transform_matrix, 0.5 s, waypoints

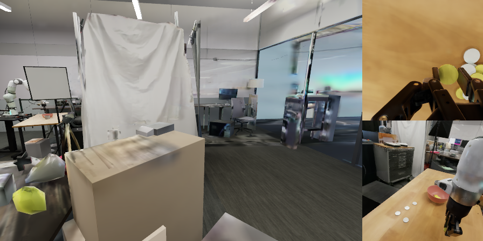R 472 149 72, 2 -1 -100, -59 81 -2, 27. Camera 2899 -3476 615, 7 98 -20, 100 -7 0
matrix: -0.811 -0.585 0.017 0.472 -0.585 0.811 -0.006 0.149 -0.010 -0.015 -1.000 0.072; gripper: 0.027

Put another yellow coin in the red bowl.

matrix: -0.963 -0.270 0.003 0.491 -0.270 0.963 -0.002 0.129 -0.002 -0.003 -1.000 0.093; gripper: 0.000
